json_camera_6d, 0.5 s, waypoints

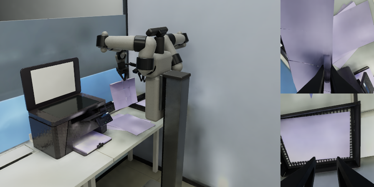R 23 -109 2022, -7 95 29, -68 -26 69, 31. L -118 -106 1786, 16 91 39, 41 30 -86, 8. Base. Camera 836, 0 -94 -34
{"right": {"position": [0.023, -0.109, 2.022], "rotation": [-0.733, 0.146, -0.664, -0.676, -0.258, 0.690], "gripper": 0.031}, "left": {"position": [-0.118, -0.106, 1.786], "rotation": [0.901, -0.291, 0.323, 0.406, 0.298, -0.864], "gripper": 0.008}, "base": [0.000, 0.000, 0.000]}

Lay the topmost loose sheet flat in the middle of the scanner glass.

{"right": {"position": [0.023, -0.108, 2.022], "rotation": [-0.732, 0.146, -0.665, -0.677, -0.258, 0.689], "gripper": 0.032}, "left": {"position": [-0.221, -0.183, 1.718], "rotation": [0.992, -0.002, -0.122, -0.114, 0.348, -0.931], "gripper": 0.000}, "base": [0.000, 0.000, 0.001]}
